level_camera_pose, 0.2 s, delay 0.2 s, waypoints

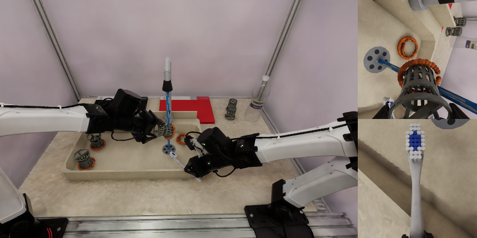R 50 561 357, -61 76 24, 71 38 59, 12. L -68 475 475, 65 63 43, 52 -78 35, 58. Camera 638, 2 66 75, 100 -2 0
R512640339439576524571538559012 L483619369565563543552422535058

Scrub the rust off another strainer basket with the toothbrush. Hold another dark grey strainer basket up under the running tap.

R502633349429566525566548559000 L485615370567558547547418533017
